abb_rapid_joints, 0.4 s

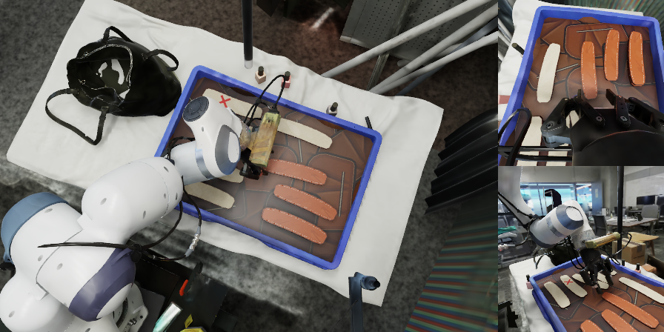R joints -23 15 1 -129 -53 145 -72, 508 -282 104, 2 -51 -86, -100 -6 1, 62. Camera 229 -324 1272, 21 7 -97, 33 -95 0
MoveAbsJ [-23.3,14.5,1.1,-128.8,-53.3,145.0,-72.2], vmax, fine, tool0;
g_MoveTo 62.3;

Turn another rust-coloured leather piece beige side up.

MoveAbsJ [-24.7,14.5,1.1,-128.8,-52.4,147.3,-75.0], vmax, fine, tool0;
